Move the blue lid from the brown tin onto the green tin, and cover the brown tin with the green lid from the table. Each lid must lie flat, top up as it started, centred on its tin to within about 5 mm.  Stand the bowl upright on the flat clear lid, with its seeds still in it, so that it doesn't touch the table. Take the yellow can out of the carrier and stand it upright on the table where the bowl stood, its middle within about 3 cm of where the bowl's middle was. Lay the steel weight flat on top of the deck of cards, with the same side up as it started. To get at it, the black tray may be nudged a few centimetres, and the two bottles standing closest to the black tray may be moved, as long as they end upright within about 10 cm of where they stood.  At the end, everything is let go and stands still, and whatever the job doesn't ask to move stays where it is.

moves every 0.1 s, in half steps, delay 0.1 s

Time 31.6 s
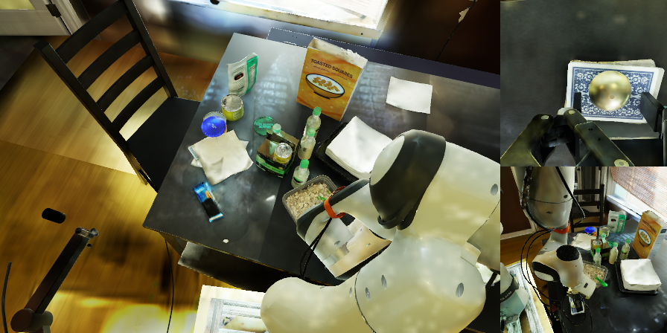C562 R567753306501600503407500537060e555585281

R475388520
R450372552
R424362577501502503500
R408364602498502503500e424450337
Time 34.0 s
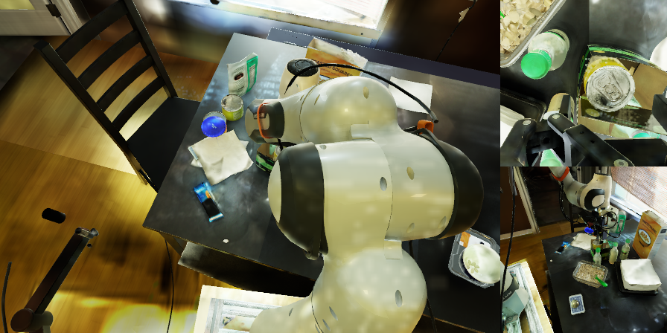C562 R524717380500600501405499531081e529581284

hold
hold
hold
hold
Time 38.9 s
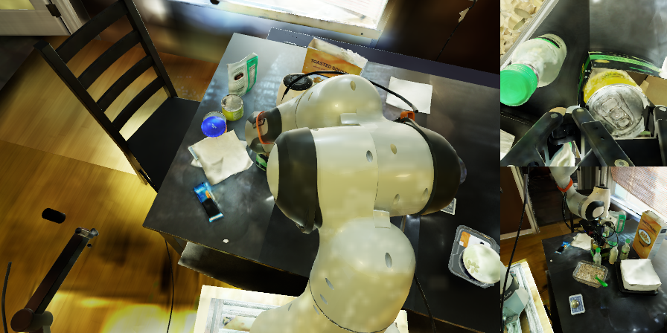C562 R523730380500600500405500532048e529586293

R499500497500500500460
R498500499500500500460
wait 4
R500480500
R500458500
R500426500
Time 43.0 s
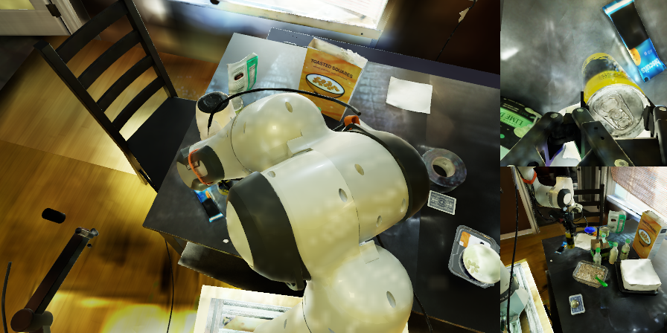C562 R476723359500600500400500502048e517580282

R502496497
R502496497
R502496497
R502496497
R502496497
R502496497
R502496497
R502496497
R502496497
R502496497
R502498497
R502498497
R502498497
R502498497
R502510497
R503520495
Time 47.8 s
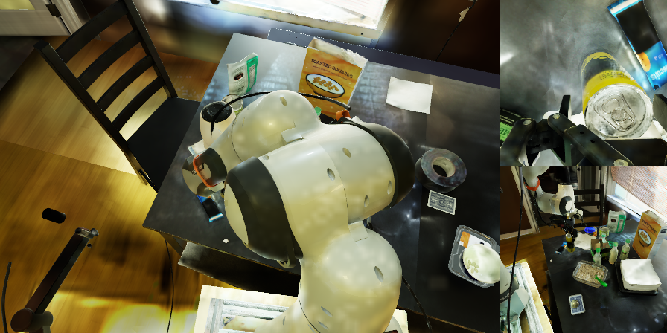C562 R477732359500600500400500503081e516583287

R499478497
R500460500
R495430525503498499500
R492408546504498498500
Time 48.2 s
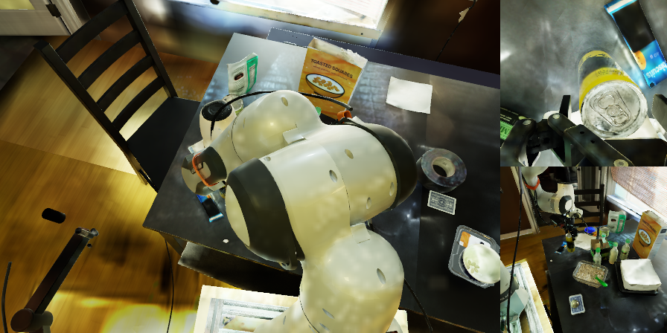C562 R476729360498600501400498502081e517583286

R481424595507498495500
R469450632509498496500
R462494656509498496506
R461536671510498494506
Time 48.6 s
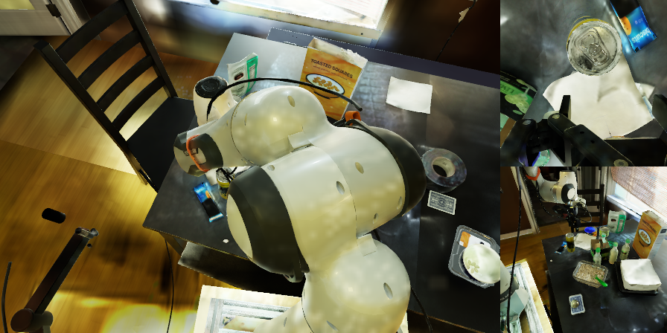C562 R472716375497600507400497501082e517583287

R464564666508498493506
R464576657507500492500
R467572635507500492500
R471562617507500492500
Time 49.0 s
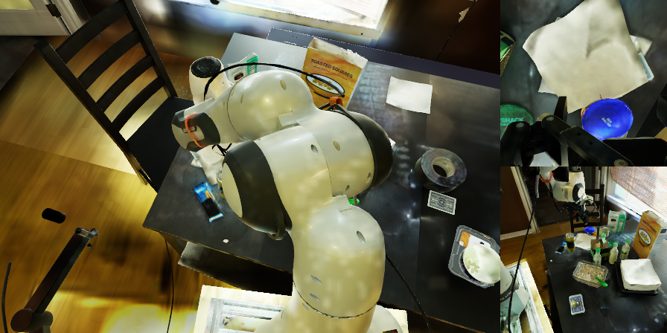C562 R467722396496599512400496499088e514593299

R478546587505502491500
R486534566503502490500
R494524543503502490500
R499516527500502491500
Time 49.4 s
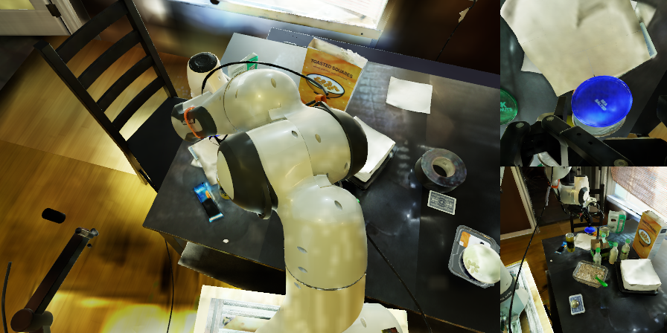C562 R464727406496599514400496499088e512601306

R502512517500502491500
R505510512500502491500
R504512509500502491500
R505512507500502491500
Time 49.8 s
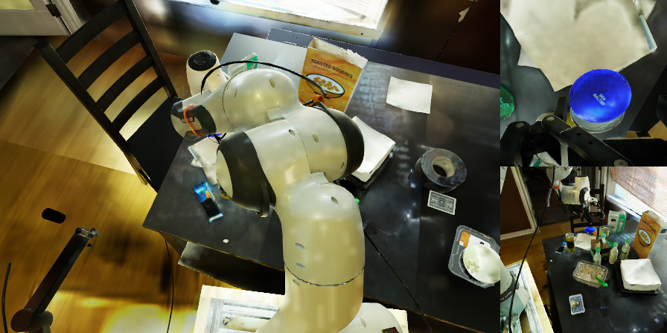C562 R464727407496599515400496499088e511602307

R503512506500502491500
R502510505500502496500
R500506504
hold
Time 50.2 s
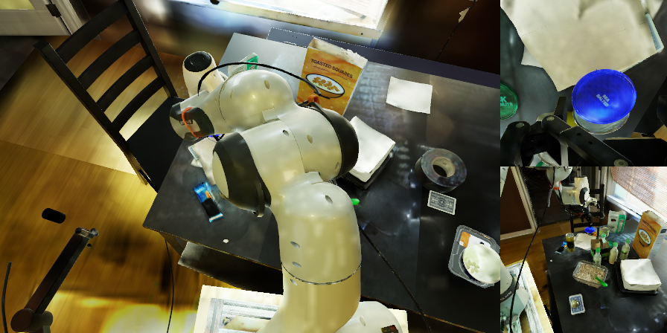C562 R464729408499599515400500500088e510603308

hold
R503496499
R501496498
R499498497
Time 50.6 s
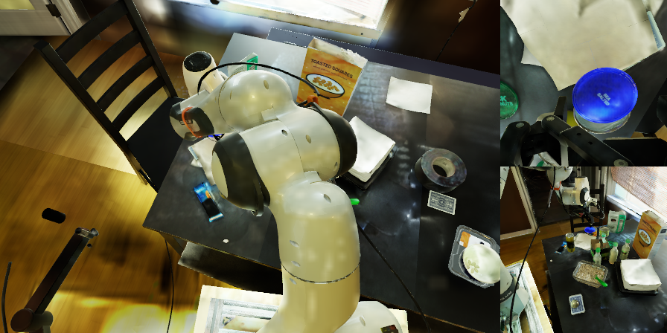C562 R464729408500599515400500500088e510604308

R500498496
R500498496
R500498496
R500498496
R500498496
R500498496
R500498496
R500498496
R500498496
R500498496
R500498496
R500510496
R498524496
R498546496
R496566500
R494580506
R493588512
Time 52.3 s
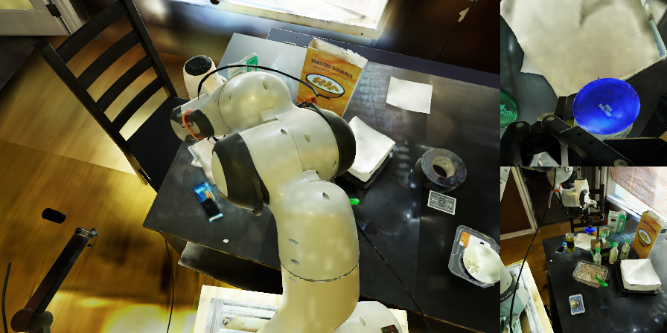C562 R464734406500599513400500500088e509606309

R493578517
R494566522
R492544526507500499500
R491528527507500499500
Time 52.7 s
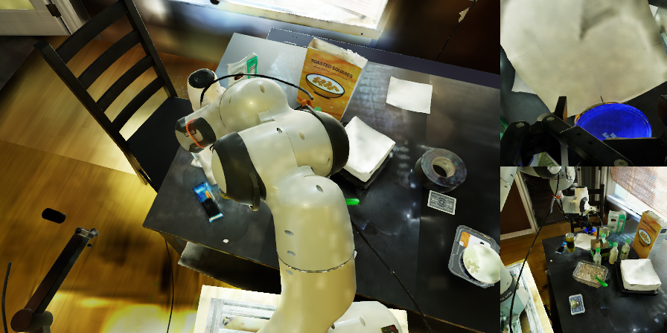C562 R464744404499599512400499500088e509610312

R490518534507500499500
R490512538507500499500
R492512542507500499500
R494512543505500498500
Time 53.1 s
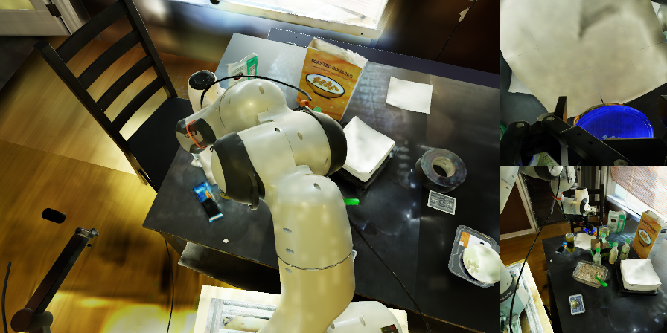C562 R464744406499599512400499500088e508611313

R494512538
R495512536
R497514530
R497514526
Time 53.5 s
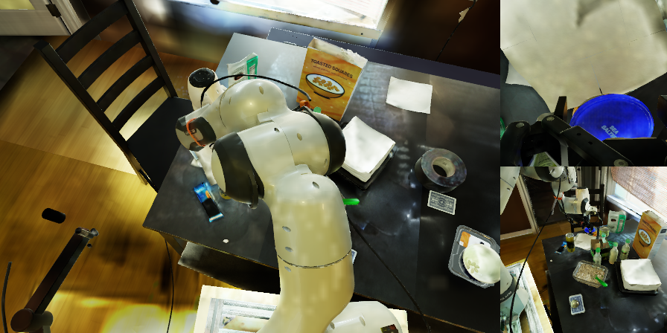C562 R464744408499599514400499500088e508612313

R497514521
R498514520
R499514518
R497514517
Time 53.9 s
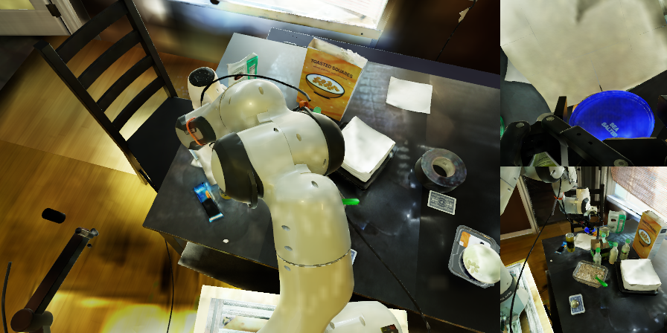C562 R464744410499599514400499500088e508613314

R496510511
R496506507
hold
hold
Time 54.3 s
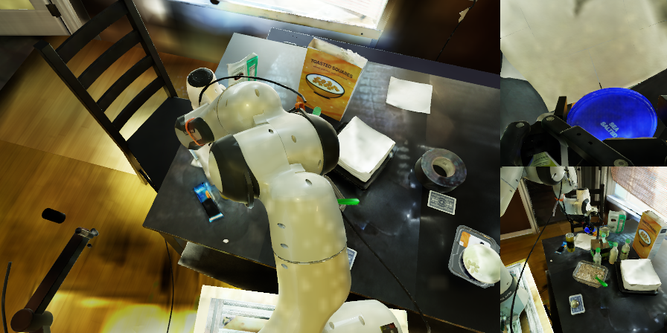C562 R463746411500599514400500500088e507615315

R503496499
R504496498
R502498497
R502498497
R502498497
R502498497
R502498497
R502498497
R502498497
R502498497
R502498497
R502498497
R502498497
R502498497
R500498496
R500498496
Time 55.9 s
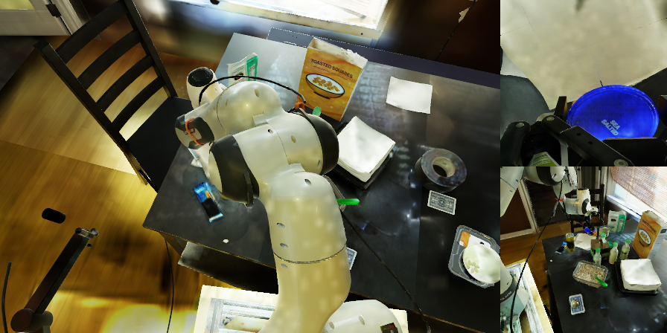C562 R463746412500599514400500500088e507616315

R498498495
R498498495
R499496497
R499496497
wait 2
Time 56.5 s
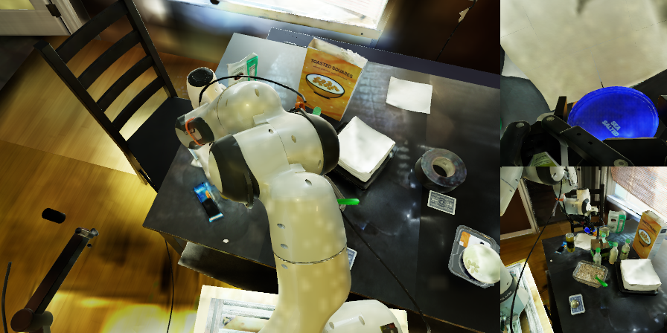C562 R464745411500599514400500500088e507615314

hold
hold
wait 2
R499502502500500500488
R499502502500500500488
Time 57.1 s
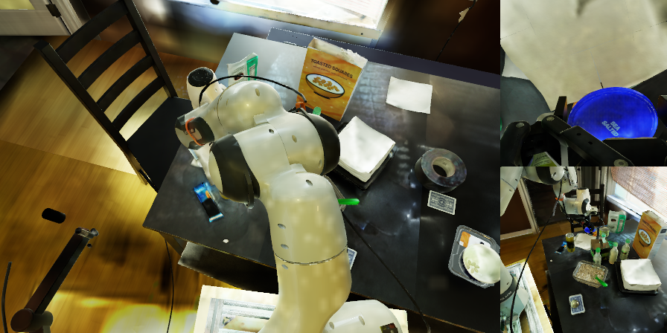C562 R463745411500599514400500500086e507615314

R499502502500500500490
R499504502500500500494
R499504502500500500494
R499502502500500500494
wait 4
R501484503
R502466505500502500490
R515434522500510500490
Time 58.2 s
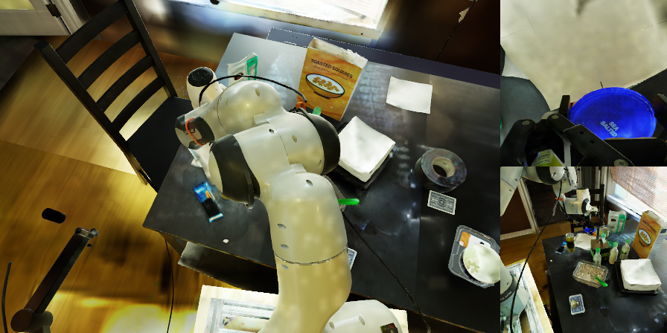C562 R463745411500599515400500500082e507614314

R527406538500518500490
R555402573500536500490
R577410599500550500490
R585438613500556500490
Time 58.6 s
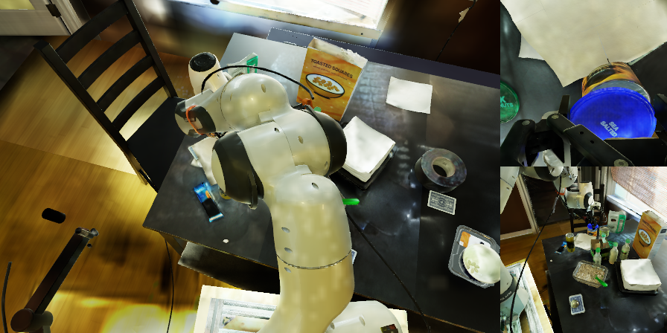C562 R470732419502599514401500512082e509612313

R582464615500558500490
R563492605500550500490
R545512595500544500490
R524522576502532501490
